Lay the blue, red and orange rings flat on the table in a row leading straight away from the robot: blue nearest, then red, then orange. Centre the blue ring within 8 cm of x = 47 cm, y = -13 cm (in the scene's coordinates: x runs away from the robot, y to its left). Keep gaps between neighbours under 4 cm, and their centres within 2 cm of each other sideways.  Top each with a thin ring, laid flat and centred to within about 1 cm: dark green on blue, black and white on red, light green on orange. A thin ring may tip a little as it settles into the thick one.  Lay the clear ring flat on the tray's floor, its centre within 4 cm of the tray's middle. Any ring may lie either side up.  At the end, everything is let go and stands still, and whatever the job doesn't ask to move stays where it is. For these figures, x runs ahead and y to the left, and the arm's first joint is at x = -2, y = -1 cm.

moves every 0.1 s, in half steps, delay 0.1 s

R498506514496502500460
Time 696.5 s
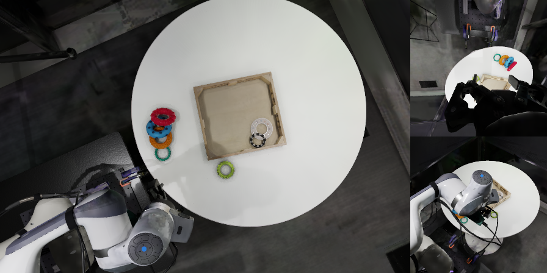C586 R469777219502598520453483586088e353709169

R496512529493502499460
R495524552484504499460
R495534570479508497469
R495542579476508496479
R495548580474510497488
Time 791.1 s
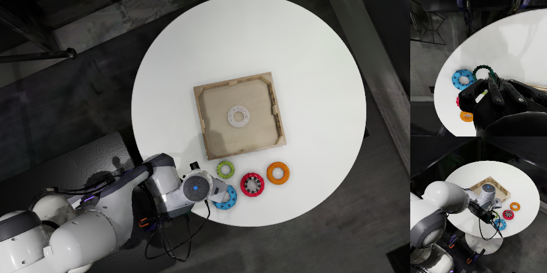C586 R495832229502600503460498592012e405696193

R575518458495494503490
R567520464495494503490
R561522470495496503490
R558520469496496502490
R549520473
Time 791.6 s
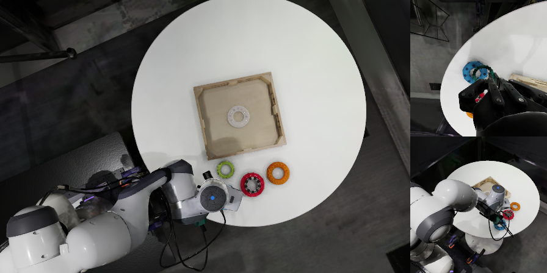C586 R506832222502600502456499590012e412698195

R540526478
R534530483
R530534487
R528532488
R526534489
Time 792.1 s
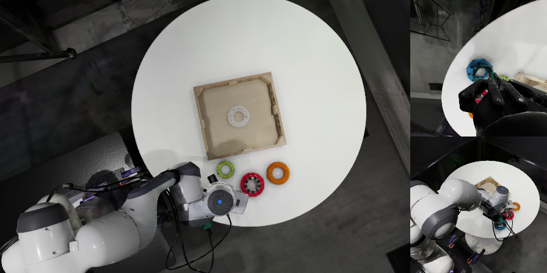C586 R510835220501600502456499590012e416699197

R527534491
R525530492
R526528494
R526526494
R526522494
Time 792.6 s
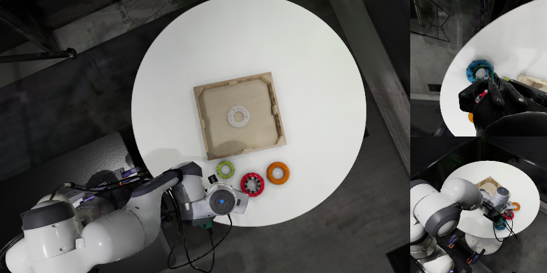C586 R510838219500600501455499590012e418700198

R526520494
R526518494
R526516494
R524516495
R524516495
R520516495
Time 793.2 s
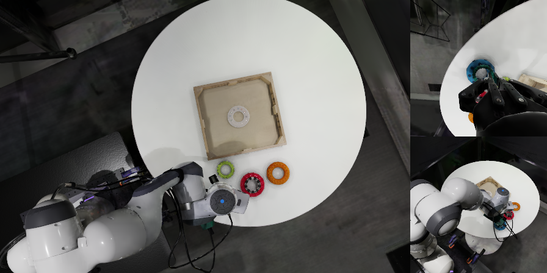C586 R511839219500600501456499590012e419700198

R514512497
R508506498500498500515
R503502501500498500515
R499498503500498500515
R497496504500500500507
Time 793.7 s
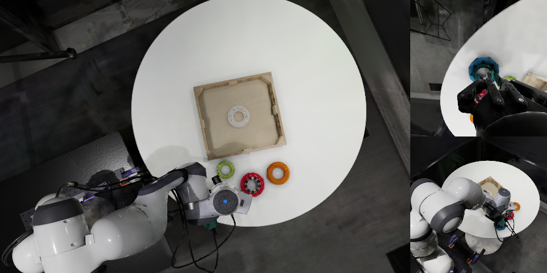C586 R513841218501600500455500589023e422702199

R496496502
R496496500
R497496499
R497496499
R497496499
R496496500
R496496500
R496496500
R496496500
R495498498
R495498498
R495500498
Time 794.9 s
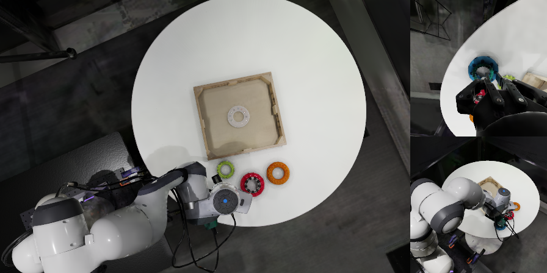C586 R514840219501600501455500589027e422701199

R495500498
R495500498
R495500498
R496500497
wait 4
R500482500
R500462500
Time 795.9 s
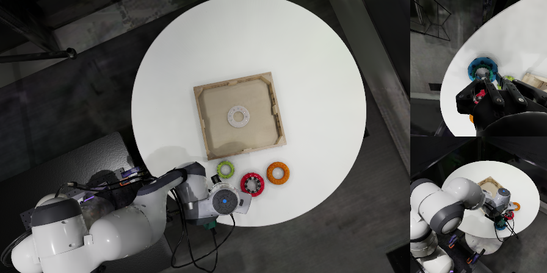C586 R513840219501600501455500590027e421701199

R513454521500494500500
R525454541500488500500
R526468538500490500500
R529492546498486501500
R531510545498486501500
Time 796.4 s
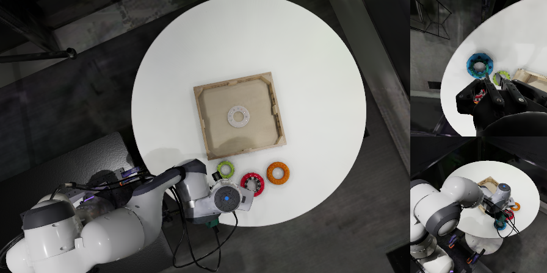C586 R514833222501600501453499588027e418700198

R533520544498484501500
R534526541496484502500
R533530535496486502500
R533528530498488501500
R530528525498488501500
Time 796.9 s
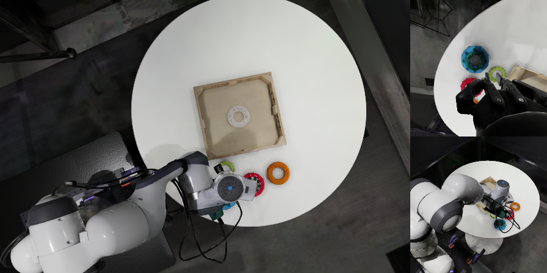C586 R516834229501600501448500586027e421701201

R530526523498490501500
R528526524498490501500
R526526525500490500500
R525522523500490500500
R522520518500492500500
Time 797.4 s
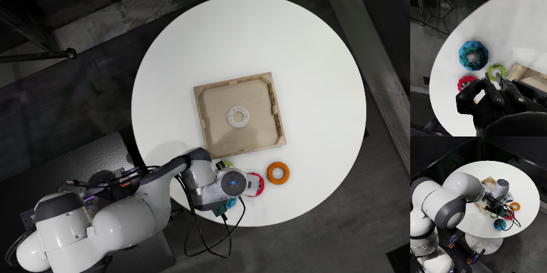C586 R518836231500600500446500584027e424703203

R521516516500492500500
R520514513500494500500
R518514513500494500500
R517514512500494500500
R514514511
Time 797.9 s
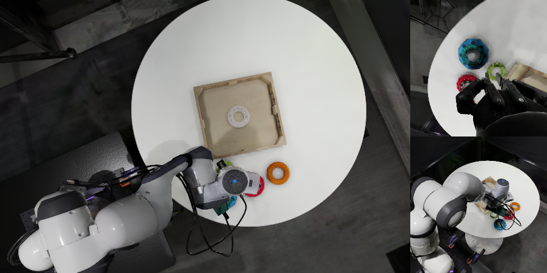C586 R519837232500600500445500583027e425704203

R511512508
R509506504
R505502502
hold
R499496498
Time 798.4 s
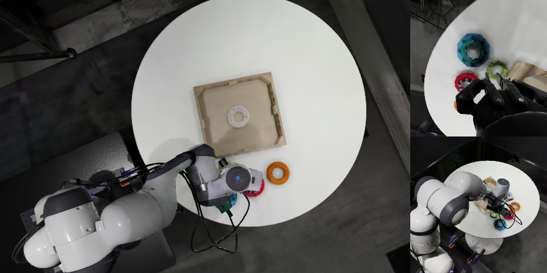C586 R521839233500600499443501582027e428705205

R497496499
R497496499
R496496500
R496496500
R496496500
R497498499
R497498499
R497498499
R497498499
R496498500
R495500498
R496500500
hold
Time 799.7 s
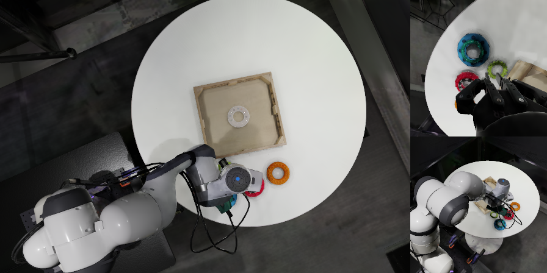C586 R521838233500600500443500582027e427705205

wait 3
R500514500
R499526498
R499538498
R502548499
R504548500
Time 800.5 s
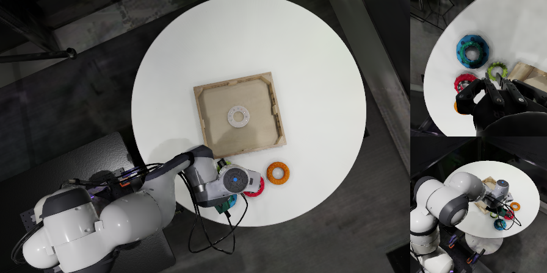C586 R520840233501600500443500582027e428705205

R507546501
R508538503
R508530503
R508522503
R509516504
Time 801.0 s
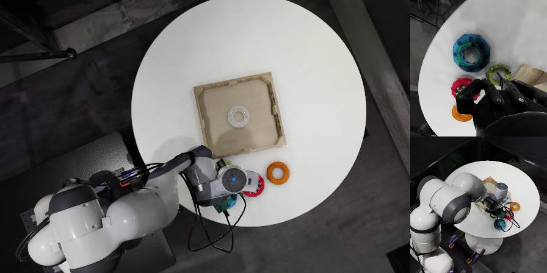C586 R519846232501600500444501583027e430706206

R509512504
R509512504
R509512504
R508508503
R508506503
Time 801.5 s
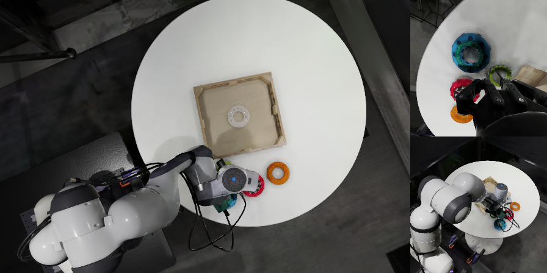C586 R520847233500600500443500582027e431707207

R507502501
R504500500500500500473
R501498497500500500473
R499498498500500500476
R499498498500500500485
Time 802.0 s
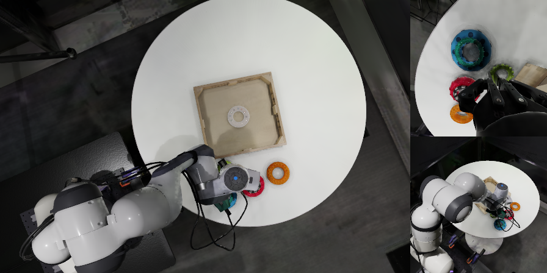C586 R521848233500600500443500582014e432708207

R497498499500500500486
R497498499500500500486
R497498499500500500486
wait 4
R497486499
R497474499
R497456499
R496440497
R494450496
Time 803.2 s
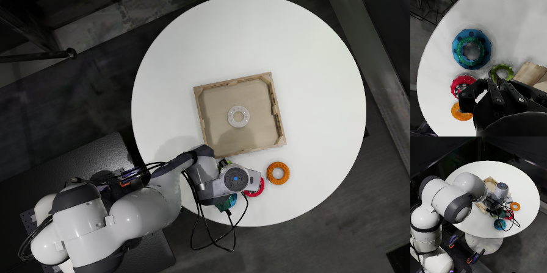C586 R522845233501600500443500582014e431707207

R491464496
R490480494
R489492492
R489496492
R489496492
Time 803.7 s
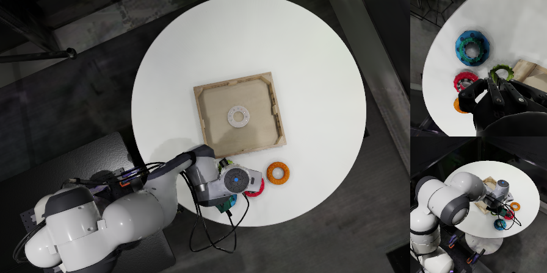C586 R522840234502600501443500582014e428705205

R492494493
R496494493
R497494495
R498496496
hold
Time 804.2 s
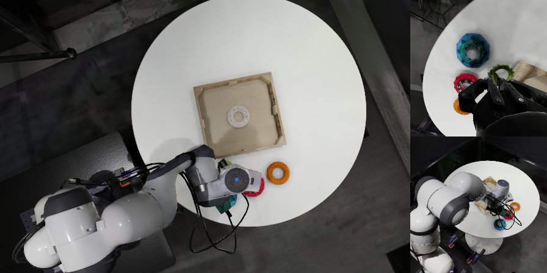C586 R521840233500600500443500582014e428705205

hold
hold
hold
hold
hold
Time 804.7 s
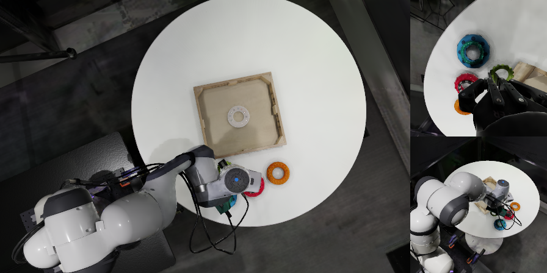C586 R520840233500600500443500582014e428705205

hold
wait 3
R513492500
R526482498
R550472497
R570466496496500502490
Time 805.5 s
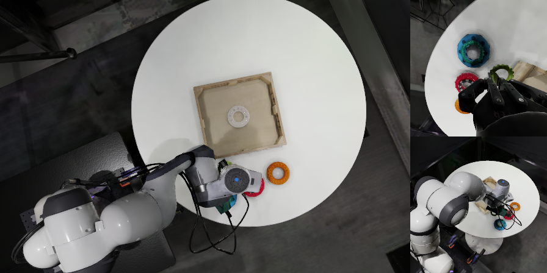C586 R522839233501600500444501583014e428705205

R587470495
R598482496496498502490
R606498494495498503490
R611510494495496503490
R614518495495494503490
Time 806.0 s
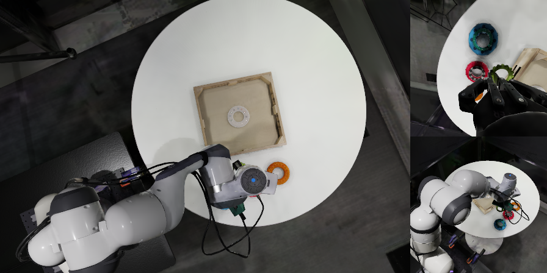C586 R534831231502600498445503584014e431707206

R614520497495494503490
R614522497495494503490
R614524497495494503490
R614526497496494502490
R613530497497494504490
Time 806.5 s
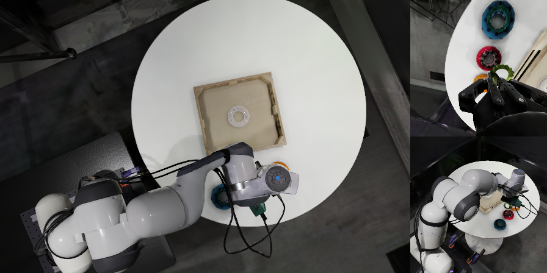C586 R551830230503600495445506584014e442715209

R589530498497494504490
R580532500497494504490
R572532502499494503490
R569528504500494504490
R557526503500494504490
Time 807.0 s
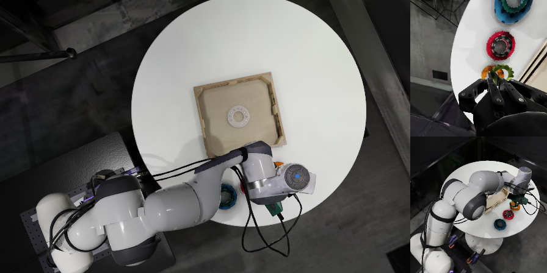C586 R564832229503600492445508583014e451724211

R547532504502494504490
R536538504502494504490
R530542505502494504490
R525540505504494503490
R521538505504494503490
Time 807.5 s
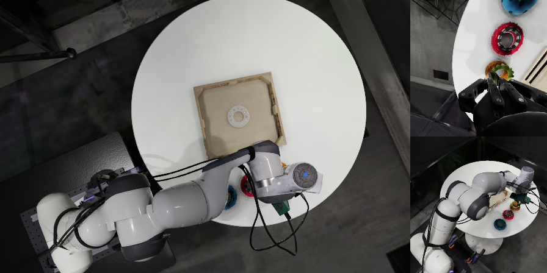C586 R569834229503600491445509583014e455729212

R518538504504494503490
R516534505504494503490
R516534505504494503490
R516532505505496502490
R516528505505496502490
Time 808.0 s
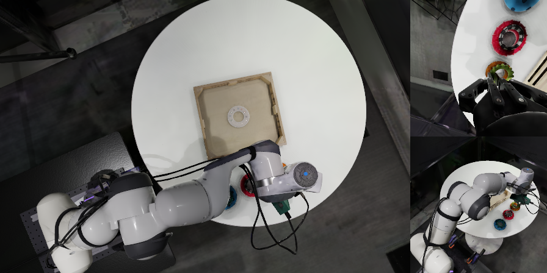C586 R569837228502600491445509583014e456731212

R517526507505496502490
R517524507505494502490
R517524507505494502490
R517524507505494502490
R513522509505496502490
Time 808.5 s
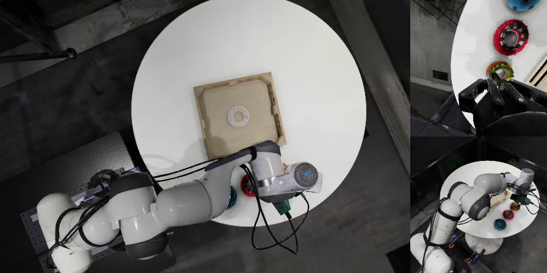C586 R570838228502600490444509583014e457732212

R511516508
R506508508
R503500505502500499515
R498496505502500499515
R496494502500500500515
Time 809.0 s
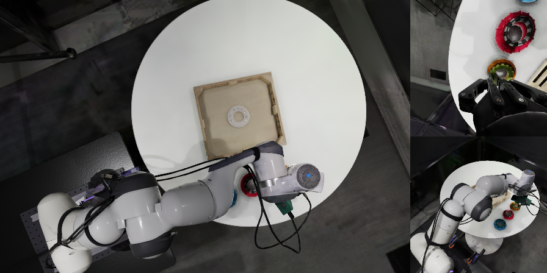C586 R572841229502600493443507582017e459735212

R496496500500500500508
R495496498
R495496498
R495496498
R495496498
R495496498
R495498498
R495498498
R495498498
R493498499
R493500499
R495500498
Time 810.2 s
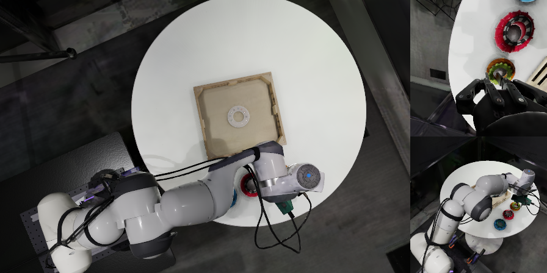C586 R572840229502600493443507582029e459735212

hold
hold
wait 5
R502486499
R503472501
R501444502
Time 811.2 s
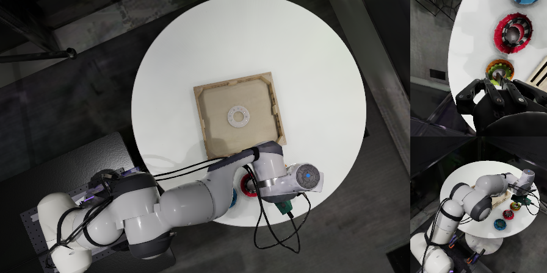C586 R571840229502600493443507582029e458733212

R499420503
R498394501
R500376500
R501382497498500501540
R503394496498500501540
